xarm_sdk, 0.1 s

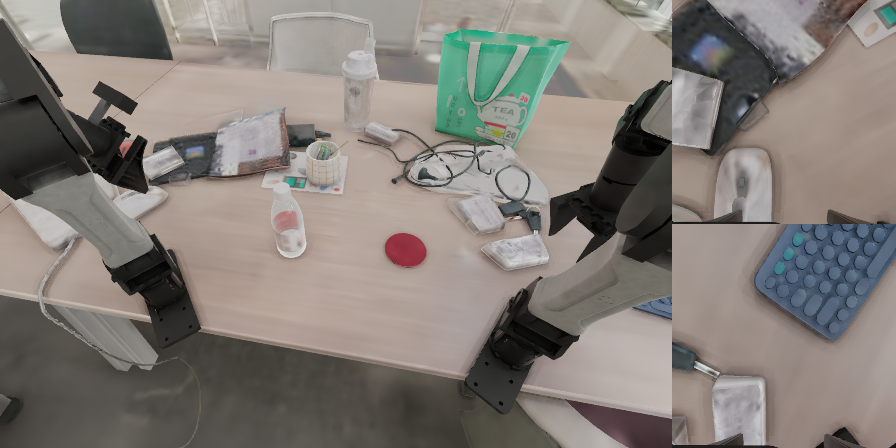R 174 -404 90, -4 -22 -97, -92 -36 12, 66. L 185 446 99, 44 -27 -86, -47 -88 3, 70. Camera -218 -49 542, 63 10 -77, 16 -99 0
right.set_servo_cartesian([174.3, -404.4, 90.1, 172.7, -11.0, -67.3])
right.set_gripper_position(763)
left.set_servo_cartesian([185.2, 445.8, 99.2, 177.7, -31.1, -27.1])
left.set_gripper_position(801)

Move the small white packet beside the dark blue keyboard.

right.set_servo_cartesian([196.9, -358.6, 93.2, 179.9, -11.5, -71.3])
right.set_gripper_position(783)
left.set_servo_cartesian([162.0, 507.1, 91.5, 181.0, -26.9, -33.5])
left.set_gripper_position(843)
